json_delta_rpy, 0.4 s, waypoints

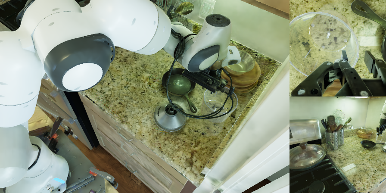R 638 -253 116, 12 -10 -99, 2 100 -10, 35. Camera 60 -422 852, 42 38 -83, 67 -74 0

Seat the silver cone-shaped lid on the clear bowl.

{"arm": {"position": {"x": -64.7, "y": 26.6, "z": 36.5}, "rotation": {"roll": 2.8, "pitch": 0.0, "yaw": -0.1}, "grip": 0.99}}
